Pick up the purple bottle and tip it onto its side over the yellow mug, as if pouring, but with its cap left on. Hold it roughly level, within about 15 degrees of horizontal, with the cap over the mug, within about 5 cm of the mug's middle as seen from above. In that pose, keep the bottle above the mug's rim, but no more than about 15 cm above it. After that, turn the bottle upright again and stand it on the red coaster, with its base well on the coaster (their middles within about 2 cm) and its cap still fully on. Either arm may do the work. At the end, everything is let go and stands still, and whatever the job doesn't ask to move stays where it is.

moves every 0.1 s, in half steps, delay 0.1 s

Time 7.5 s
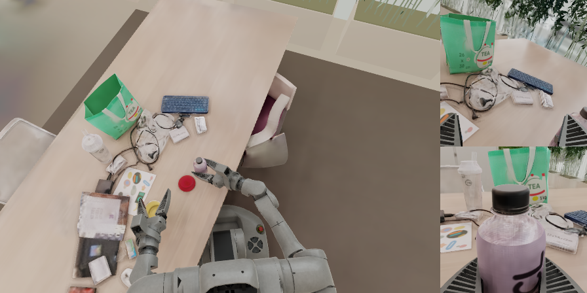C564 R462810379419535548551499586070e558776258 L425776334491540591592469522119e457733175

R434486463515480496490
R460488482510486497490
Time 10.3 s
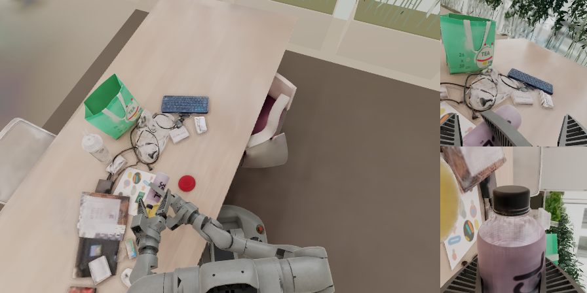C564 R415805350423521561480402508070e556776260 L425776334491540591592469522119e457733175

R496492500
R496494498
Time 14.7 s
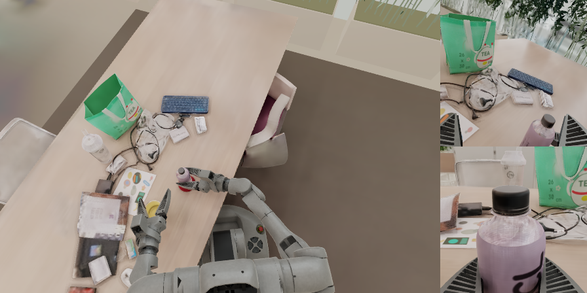C564 R442820370411535529531499595070e554775270 L425776334491540591592469522119e457733175

R502496502
R502496502
R502496502
hold
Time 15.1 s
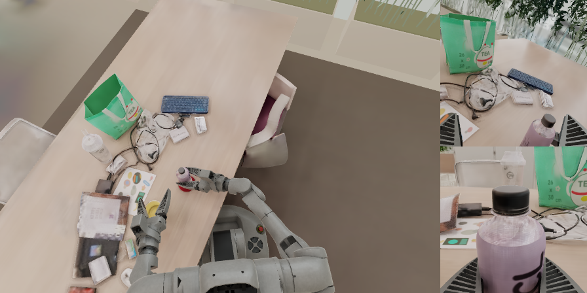C564 R442819370411535529531499595070e554775270 L425776334491540591592469522119e457733175

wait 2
R500504500
R500508500
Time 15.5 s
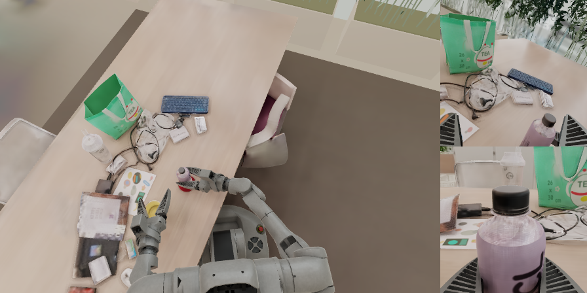C564 R442819370411534529531499595070e554775270 L425776334491540591592469522119e457733175

R502510500
R500510500
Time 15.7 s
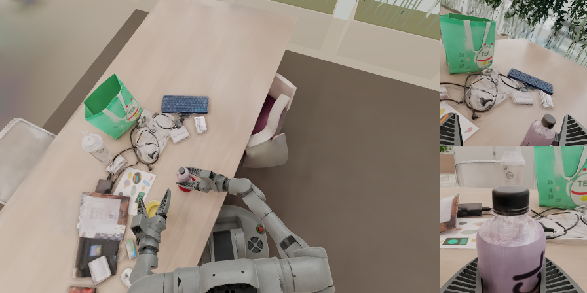C564 R442820370411534529531499595070e553775270 L425776334491540591592469522119e457733175

R500510500
R500510500
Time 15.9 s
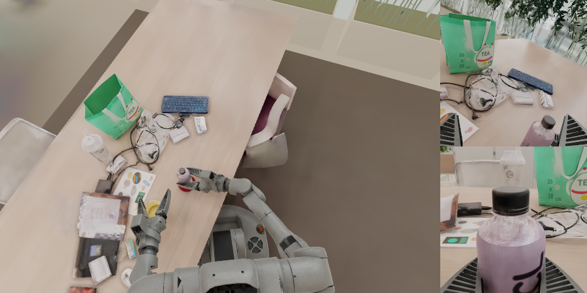C564 R442821370411534529531499595070e553775270 L425776334491540591592469522119e457733175

R498510500
R498510500
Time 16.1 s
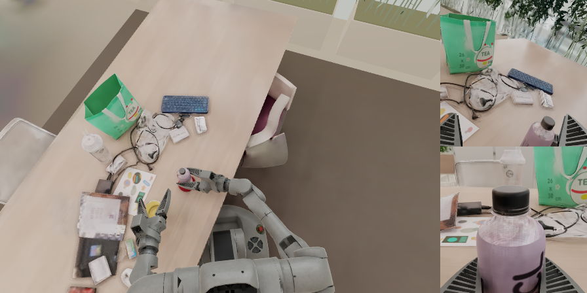C564 R442821370411534529531499595070e553775270 L425776334491540591592469522119e457733175

R500500500
hold
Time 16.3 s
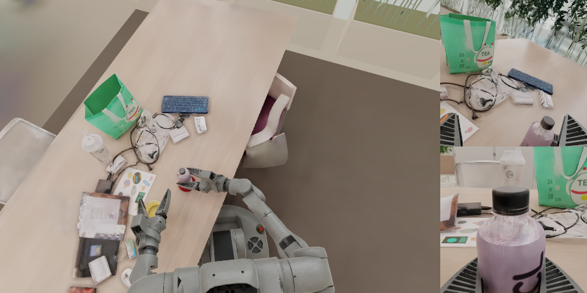C564 R442821371410533529531499595070e553775270 L425776334491540591592469522119e457733175

hold
R502508498
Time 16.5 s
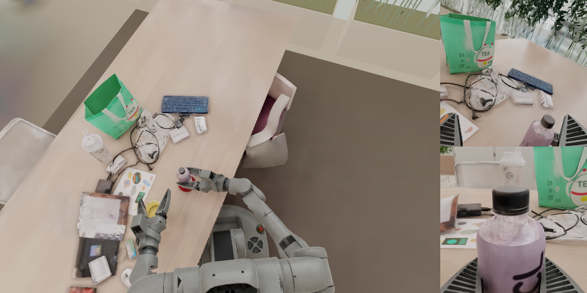C564 R442820371410533529531499595070e553775270 L425776334491540591592469522119e457733175

R500508498
R500506498500500500540
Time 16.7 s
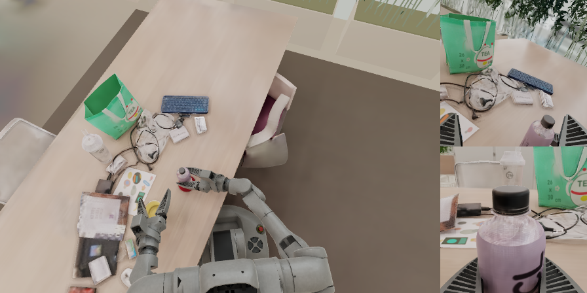C564 R442821371410534529531499595070e553775270 L425776334491540591592469522119e457733175

R500504500500500500540
R498500500500500500540
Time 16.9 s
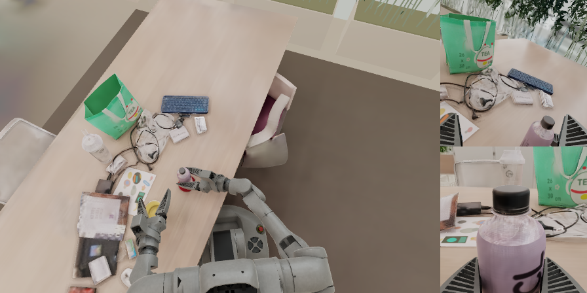C564 R442821371411534529531499595087e553775270 L425776334491540591592469522119e457733175

R498500500500500500521
R498500500500500500511
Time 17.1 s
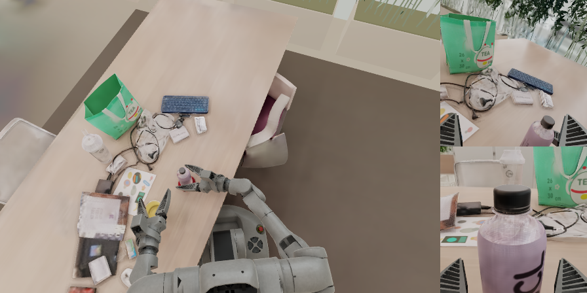C564 R442821371411534529531499595112e553775270 L425776334491540591592469522119e457733175

R500500500500500500505
hold
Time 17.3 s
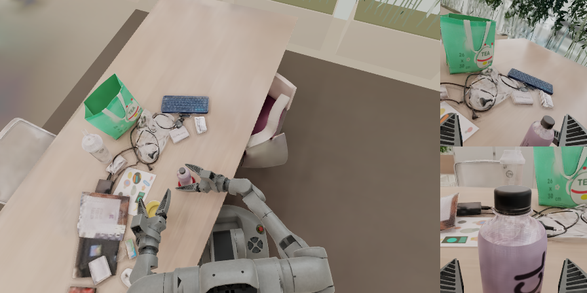C564 R442821370411534529531499595118e553775270 L425776334491540591592469522119e457733175

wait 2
R527490491
R554480482
